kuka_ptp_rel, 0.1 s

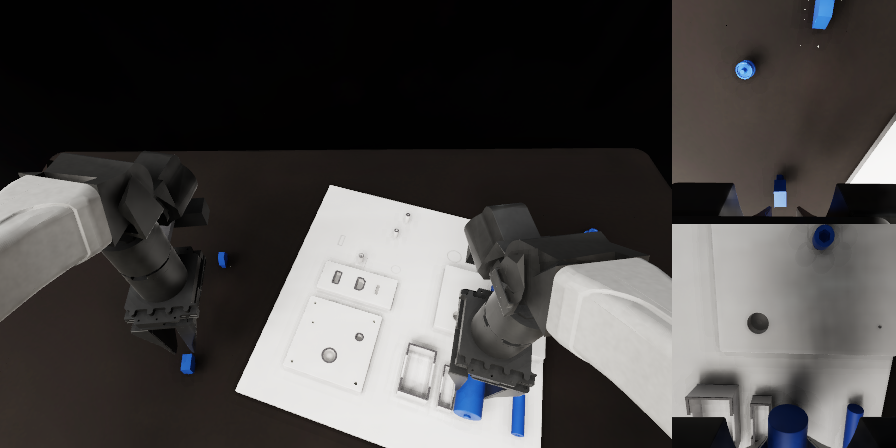R joints 7 105 74 -55 2 24, 305 -200 43, 8 -3 -100, -29 -96 1, 29. L joints -11 122 101 -70 1 -16, 353 164 59, -2 -2 -100, 8 -100 2, 21. Camera 175 -36 559, 59 0 -80, 0 -100 -1

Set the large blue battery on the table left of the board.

R: PTP_REL {A1 0.53, A2 -0.18, A3 2.03, A4 -1.82, A5 0.24, A6 0.75}
R: GRIP(0.0)
L: PTP_REL {A1 -0.41, A2 -2.41, A3 -2.21, A4 1.87, A5 0.02, A6 0.21}
L: GRIP(26.1)
